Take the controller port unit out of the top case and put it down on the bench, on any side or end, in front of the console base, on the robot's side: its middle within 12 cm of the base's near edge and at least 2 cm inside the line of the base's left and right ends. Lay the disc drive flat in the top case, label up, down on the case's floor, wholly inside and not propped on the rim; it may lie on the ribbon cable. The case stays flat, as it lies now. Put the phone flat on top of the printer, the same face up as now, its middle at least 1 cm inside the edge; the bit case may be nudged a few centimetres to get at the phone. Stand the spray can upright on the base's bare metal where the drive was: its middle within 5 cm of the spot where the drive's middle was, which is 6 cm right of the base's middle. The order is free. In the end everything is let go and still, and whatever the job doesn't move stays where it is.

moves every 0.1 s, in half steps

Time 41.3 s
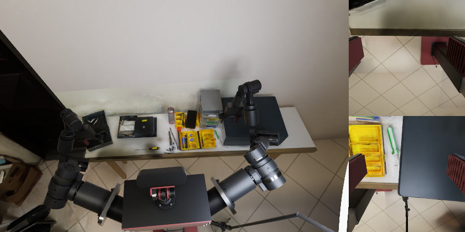C557 R587787420500600505600499508087e618756374 L367788380503600500600497506087e343761340

L500500502e500500500
L497504508500502500500e498498500
R504502498 L499508514498508498500e498498502
L500510520498512498500e496496504
L500514526498516498500e496494504
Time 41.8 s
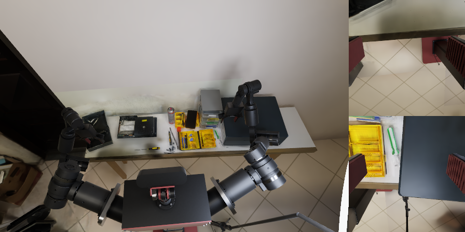C557 R587787420500600505600500508087e617756374 L368789383504600500600496495087e343761341

L500518530498520498500e496494504
L497520536498522498500e494492506
L495524540500524498500e494492506
L493526544500526498500e494492506
L488530545500528498500e493490507
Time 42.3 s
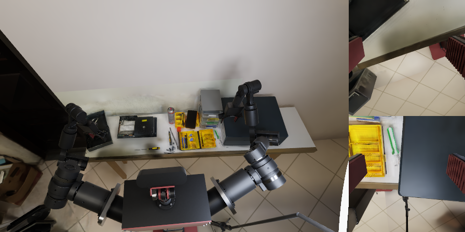C557 R587787420500600505600500508087e617756374 L368795393507600498595493468087e342759342

L484532549500530498500e494490506
L480534549500530500500e493490507
L476536548502530500500e494490506
L472538548502532500500e494492504
L468540546502532502500e494490506
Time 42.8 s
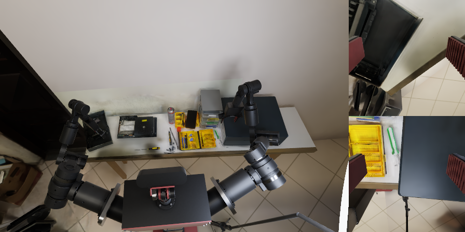C557 R587787420500600505600500508087e618756374 L364804406507600498578494438087e341757344

L464538543504528504500e494490506
L461538539502528504500e494492504
L459538535502528504500e494490506
L459534533502524504500e494492504
L458532529502522504500e496492504
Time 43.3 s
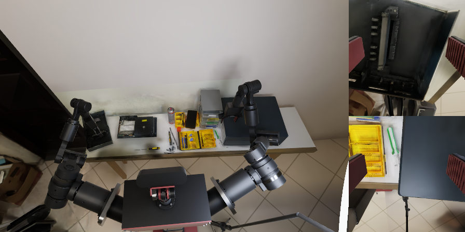C557 R587787420500600505600500508087e618756374 L356814416504600500557498418087e340755345

L460528525502520504500e496494504
L464524519500516504500e496494504
L471520514500512504500e496494504
L475514510500508502500e496496502
L481508507e498498500
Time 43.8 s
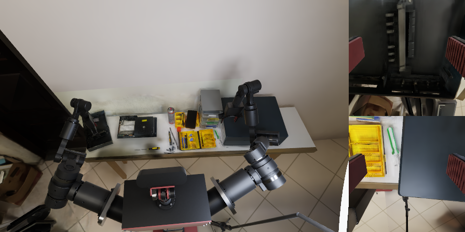C557 R587787420500600505600500508087e618756374 L350819420501600500544500410087e339754346

L488504503e498498500
L494502500
L494502500
L492502499
L492502499
L496500500
hold
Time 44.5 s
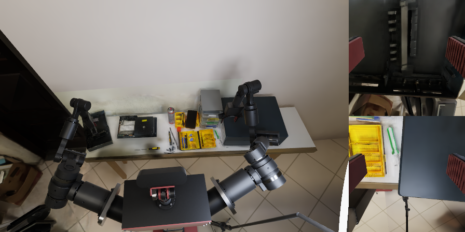C557 R587787420500600505600500508087e618756374 L349819421501600500544500410087e339754345

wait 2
L496530502500502500500e501508492
L488588501e504522478
L484600495e504526474
L491554491e503514484
L498514494
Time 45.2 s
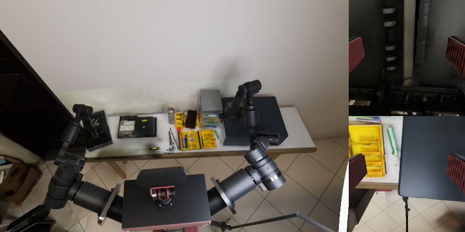C557 R587787420500600505600500508087e618756374 L345834420501600500545499411087e339757342

hold
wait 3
L500500500500502500460
L500500500500502500460
L500500500500500500460
L500500500500500500460
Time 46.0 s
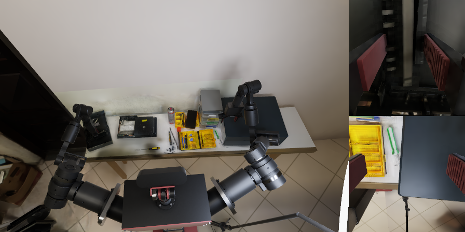C557 R587787420500600505600500508087e618756374 L345833420501600500544500410043e339757342

L500500500500500500460
L500500500500500500460
L500500500500500500460
L502452500
L502406498
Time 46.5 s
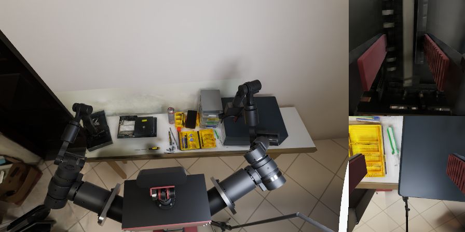C557 R587787420500600505600500508087e618756374 L346828420501600499544499410042e339756343

L526402482
L547418460
L562426449
L571434443
L573434442
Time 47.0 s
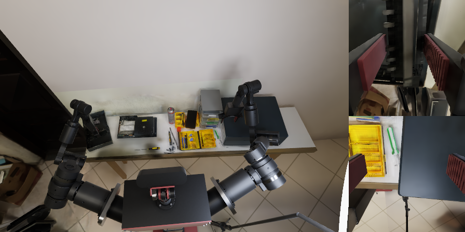C557 R587787420500600505600500508087e618756374 L359806408500600500545500411042e340756343

L571434439
L571434439
L573434442
L543462467
L513490493
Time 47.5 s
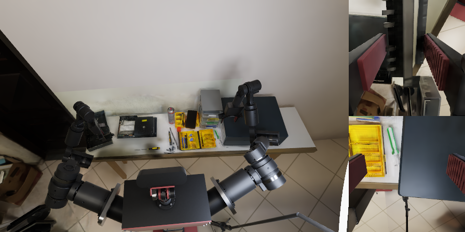C557 R587787420500600505600500508087e618756374 L375793395501600500544500410043e348759347

hold
hold
hold
L510518501500506500490e506508494
L534562505500518500490e520528478
L560614505498530500490e536548457
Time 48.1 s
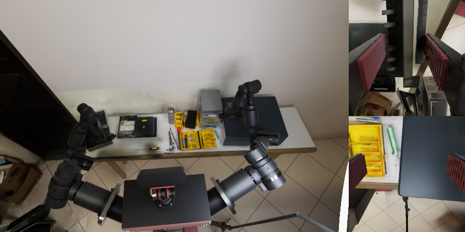C557 R587787420500600505600500508087e618756374 L378801397500600501534501406042e350762343

L578650498498540500490e549560442
L579656486498542500490e552560432
L568634477500538500490e545550437
L546586480500524500490e530530456
L519536485498508502490e514512481
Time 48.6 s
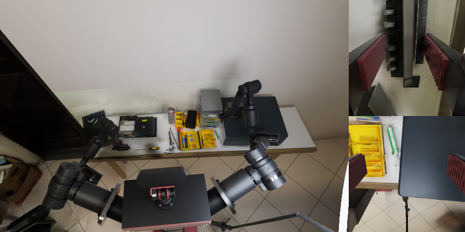C557 R587787420500600505600500508087e618756374 L395832394500600500504500400042e360774330

L506508496
hold
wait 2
L500502500
L500504500
L500504500
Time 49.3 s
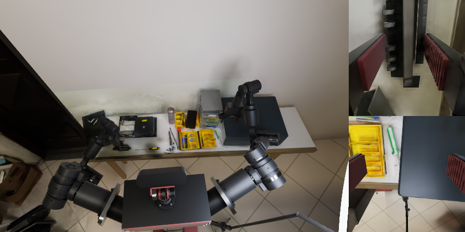C557 R587787420500600505600500508087e618756374 L395833394500600500503500400042e361775330

L500504500
L500506500
L498506500
L498506500
L500506500
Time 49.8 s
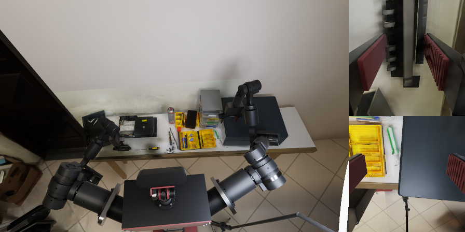C557 R587787420500600505600500508087e618756374 L395834394500600500504500400042e361775330

L500506500
L500504500
L500500500
hold
L500500500
L500498498
hold
L500500500500500500514
L500500500500500500514
L500500500500500500513
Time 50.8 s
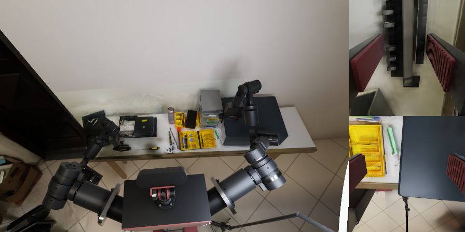C557 R587787420500600505600500508087e618756374 L395834394500600500503500400051e361775330

L500500500500500500507
hold
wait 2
L500460502
L502418506
L515416535510502497500
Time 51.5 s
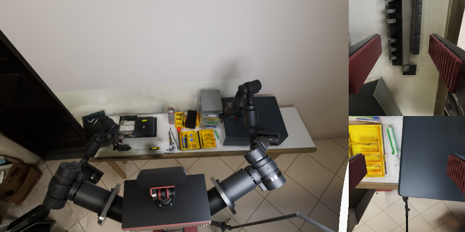C557 R587787420500600505600500508087e618756374 L396825395500600501503501400054e362773334

L525428562521502492500
L530436573525502490500
L532440577527502492500
L532442577525502492500
L532440577525504490500
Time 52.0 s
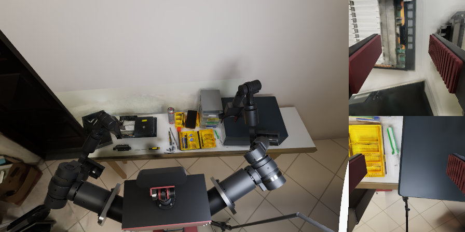C557 R587787420500600505600500508087e618756374 L404808413509597522502522402054e364770341

L532440577525504490500
L532440577525502492500
L532440579527502492500
L532440579527502490500
L519466544514502495500
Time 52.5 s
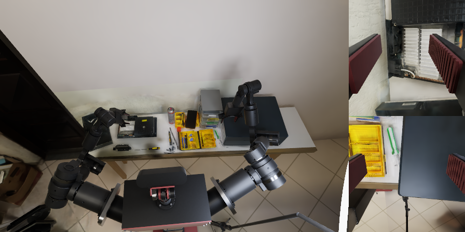C557 R587787420500600505600500508087e618756374 L412794433517589543503543410054e365767345

L505492510
hold
hold
L504502506e502500500
L516510521504500496500e504504496
L531518543509500493500e509510491
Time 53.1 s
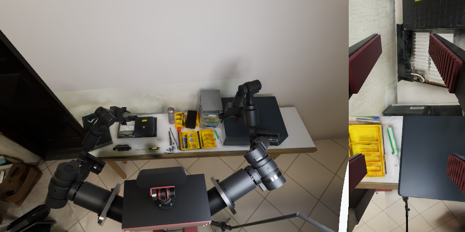C557 R587787420500600505600500508087e618756374 L414793438519587546504547412054e365767345

L542528557513500493500e513512487
L551534566517502493500e515514483
L555538571519504493500e518516481
L555540569519504493500e518516481
L555540561519504493500e518516479
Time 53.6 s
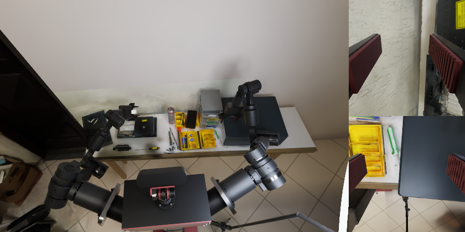C557 R587787420500600505600500508087e618756374 L427801456525576559505560420054e369770341

L550538550518506495500e516514479
L545530540516506497500e513512483
L534524529512504497500e511508487
L521514516506504498500e507506493
L508508505e502502496
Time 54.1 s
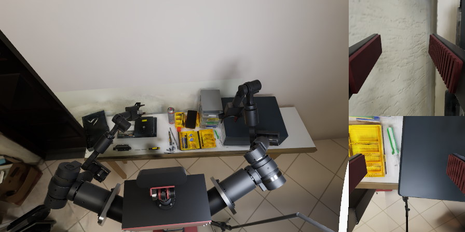C557 R587787420500600505600500508087e618756374 L436808464529569566503568427054e372773338

hold
hold
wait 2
L500510500
L502522498
L502526498
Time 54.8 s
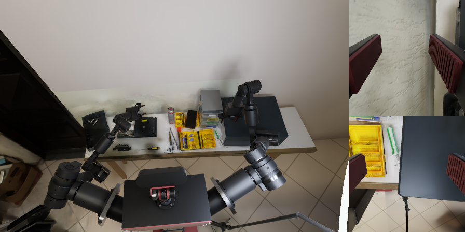C557 R587787420500600505600500508087e618756374 L436810464530569566504569427054e372773337

L502528498
L503522492500502500500
L501516486
L500508480
L500504476
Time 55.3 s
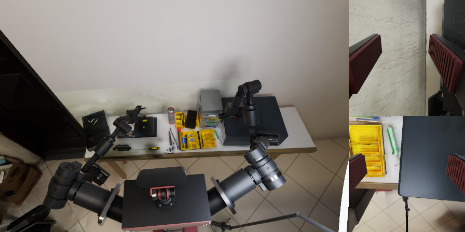C557 R587787420500600505600500508087e618756374 L436814462530569566503569427054e371775334

L502502474
L502502472e481504482
L502502472e481504482
L498502472
L500502472
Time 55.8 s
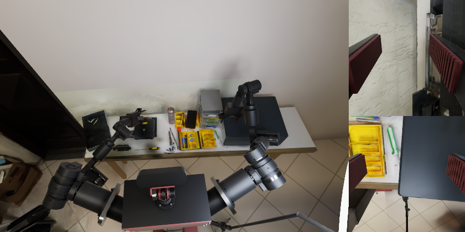C557 R587787420500600505600500508087e618756374 L437813455530568567503569428054e369777329

L500502472
L500504472
L500504472
L500466476502498500500e487500493
L499430482506498500500e490494505
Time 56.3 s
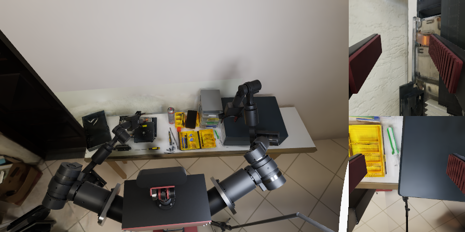C557 R587787420500600505600500508087e618756374 L438810447530568567503569428054e368778323

L499430464520494506500
L501446440527488508500
L506456422529488508500
L504458420529488508500e492514403
L502458422529488508500e483504414
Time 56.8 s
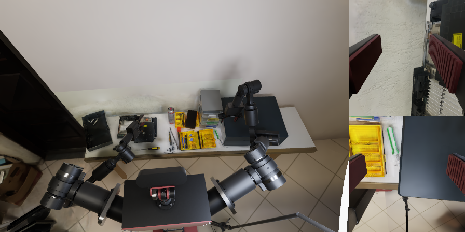C557 R587787420500600505600500508087e618756374 L438795432517550585506585448054e369782305

L504456422531490511500
L504456424531490511500
L504458422529488508500e491494441
L502458422529488510500e485492463
L506454424531490513500
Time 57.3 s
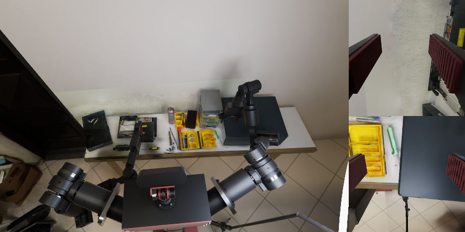C557 R587787420500600505600500508087e618756374 L438782413504524597505597476054e367781289

L506456424529488510500
L504454424531488509500
L504476454518494505500e500500506
L503498486e497502518
hold
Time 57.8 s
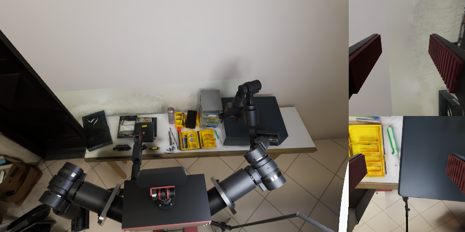C557 R587787420500600505600500508087e618756374 L439775401497508600500600492054e367781285

hold
hold
L504520498498500500500e504500498
L515574493494500500500e506500496
L519634483488500499500e506500494
L514672475484502501500e504500494
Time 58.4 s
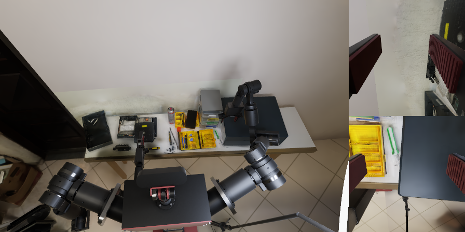C557 R587787420500600505600500508087e618756374 L441794399497514599502599486054e368781285

L501678468484502503500e505500492
L489654467486500505500e505500492
L488598477492498503500e506500496
L495540490e504500500
L500508498
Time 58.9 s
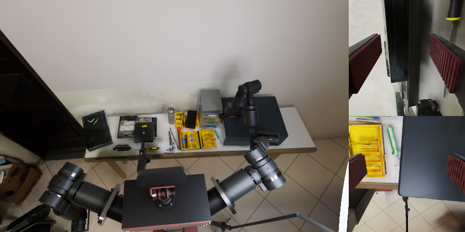C557 R587787420500600505600500508087e618756374 L439822394496523597500597477054e369781285

hold
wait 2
L499502532e501502518
L499502588e508508551
L498496602e509508559
L498494556e505504533
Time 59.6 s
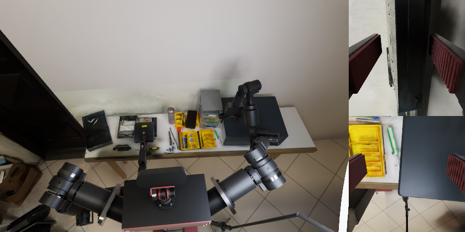C557 R587787420500600505600500508087e618756374 L440821407496522597502598478054e370782292

L501496514
hold
hold
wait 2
L500490502512500501489
L500480502524500502489
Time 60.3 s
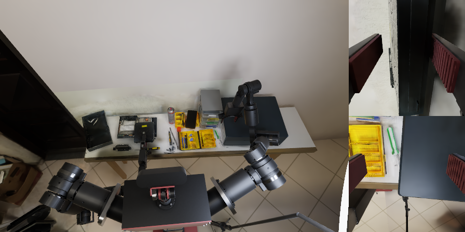C557 R587787420500600505600500508087e618756374 L440820409496517598502599483048e371782293

L500486500516500503460
L502496500504500502460
L500498500500500500464e495500510
L500498500500500500464e495500510
L502498500500502500464
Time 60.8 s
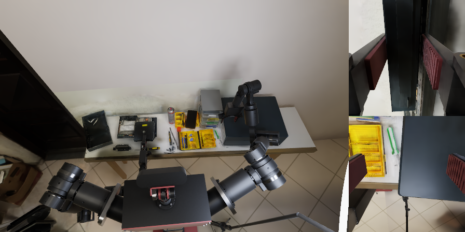C557 R587787420500600505600500508087e618756374 L440820408496513599501599487036e371782295

L500468500
L498440500
L490432505
L479436510502502498490
L458442523502506498490e432484519
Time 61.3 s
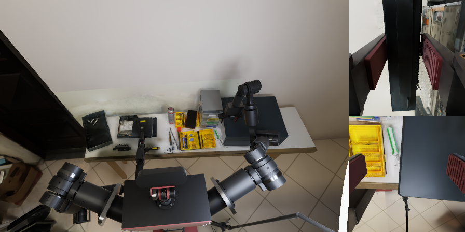C557 R587787420500600505600500508087e618756374 L437806410498513599501599487036e364781294

L439446533500510500490e410474523
L431446537502510502490
L431446537502510502490
L431446537502510502490
L431446537502510500490
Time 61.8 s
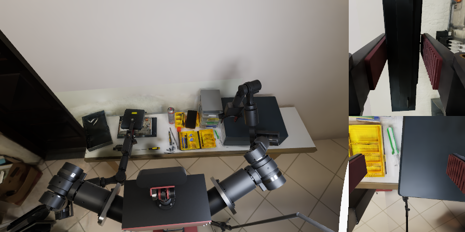C557 R587787420500600505600500508087e618756374 L420792420507511599499599489036e342773298

L458470521
L488492505
hold
L504500496
hold
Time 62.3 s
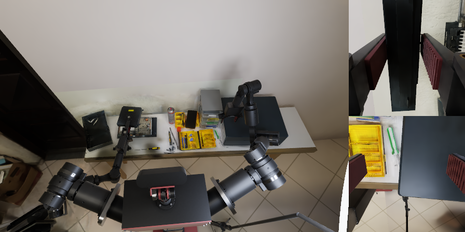C557 R587787420500600505600500508087e618756374 L416789421508511599498599489036e335768299

hold
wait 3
L459514513496492500490e492496497
L352544538488472501490e475484488
L239568553480450500490e456470478
L176568540478438498490e448460474
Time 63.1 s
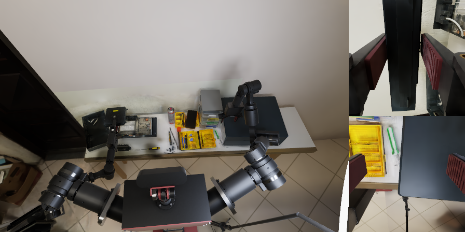C557 R587787420500600505600500508087e618756374 L380799429484521596504598479036e331765296

L194550512482440497490e454460474
L294524496490460497490e469472483
L418506495498484500490e487488493
L484500499
hold
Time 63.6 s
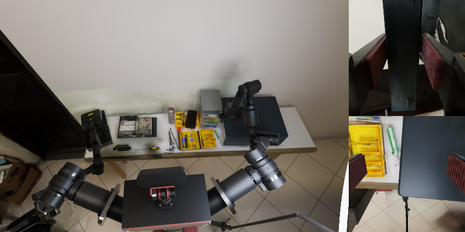C557 R587787420500600505600500508087e618756374 L344805429462528588511596475036e325760293

hold
hold
L498534504494500498490e502502504
L495598510484502495490e509510513
L493610509484502495490e513512515
L494558504492500497490e507508509
